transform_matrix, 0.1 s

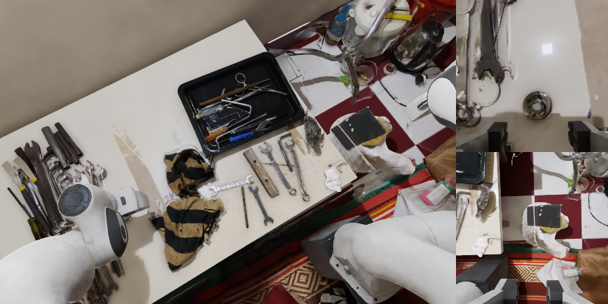R 219 -573 297, -1 0 -100, -6 -100 0, 23. L 420 235 61, 0 0 -100, -17 -99 0, 50. Camera 170 18 1015, 26 -15 -95, -50 -87 0
right matrix: 0.998 -0.057 -0.014 0.219 -0.056 -0.998 0.005 -0.573 -0.015 -0.004 -1.000 0.297; gripper: 0.023
left matrix: 0.986 -0.169 -0.001 0.420 -0.169 -0.986 -0.002 0.235 -0.001 0.002 -1.000 0.061; gripper: 0.050

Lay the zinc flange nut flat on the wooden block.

right matrix: 0.998 -0.058 -0.016 0.219 -0.058 -0.998 0.004 -0.573 -0.016 -0.003 -1.000 0.298
left matrix: 0.986 -0.170 0.001 0.426 -0.170 -0.986 0.001 0.234 0.001 -0.001 -1.000 0.043
